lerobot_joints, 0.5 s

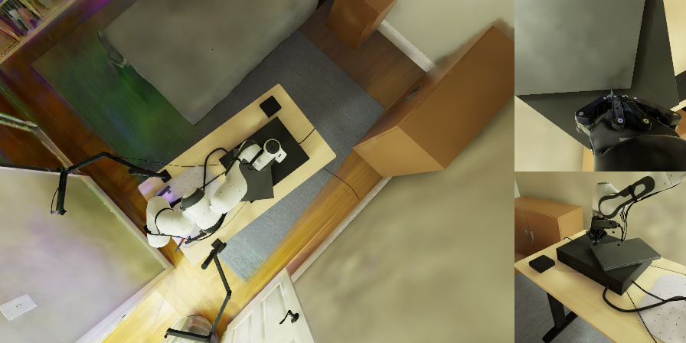R joints 147 46 37 -90 -27 132 43, 23 724 27, -9 11 -99, -84 52 13, 0. Camera 194 489 1452, -8 6 -99, 60 80 0
{"j1.pos": 147.1, "j2.pos": 45.6, "j3.pos": 36.5, "j4.pos": -89.9, "j5.pos": -26.7, "j6.pos": 131.5, "j7.pos": 43.5, "grip.pos": 0}

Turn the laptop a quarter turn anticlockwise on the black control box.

{"j1.pos": 147.6, "j2.pos": 42.7, "j3.pos": 38.5, "j4.pos": -95.3, "j5.pos": -28.8, "j6.pos": 127.7, "j7.pos": 44.9, "grip.pos": 0}
